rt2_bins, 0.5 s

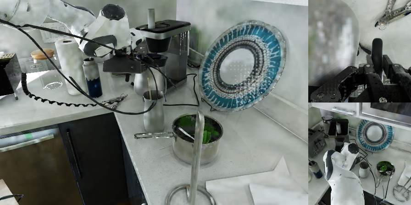R 711 113 178, 43 38 -82, -61 79 5, 22. Camera 142 -562 545, 63 57 -52, 66 -75 -2

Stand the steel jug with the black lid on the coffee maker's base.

0 142 163 115 135 108 121 255
